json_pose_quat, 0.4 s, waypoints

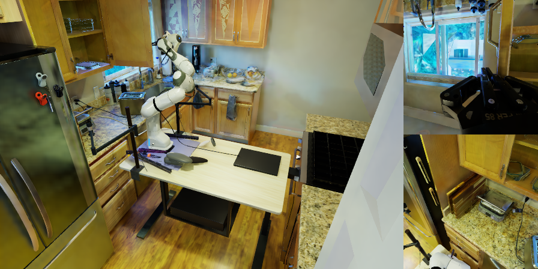R 265 -506 693, 94 -24 -24, 25 97 -2, 0. Camera -1023 1468 1090, 32 -80 -50, -93 -38 0
{"arm": {"position": [0.265, -0.506, 0.693], "rotation": [0.611, 0.093, 0.782, -0.083], "gripper": 0.000}}

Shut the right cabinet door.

{"arm": {"position": [0.256, -0.436, 0.690], "rotation": [0.601, 0.106, 0.788, -0.079]}}
